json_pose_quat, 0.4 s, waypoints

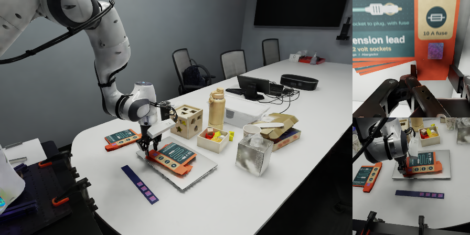R 552 57 47, 5 3 -100, -99 -10 -5, 49. Camera 123 -661 629, 57 69 -44, 77 -64 -2
{"arm": {"position": [0.552, 0.057, 0.047], "rotation": [0.027, -0.742, 0.670, -0.007], "gripper": 0.049}}

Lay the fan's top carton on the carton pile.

{"arm": {"position": [0.497, 0.128, 0.100], "rotation": [0.013, -0.856, 0.516, 0.017], "gripper": 0.039}}
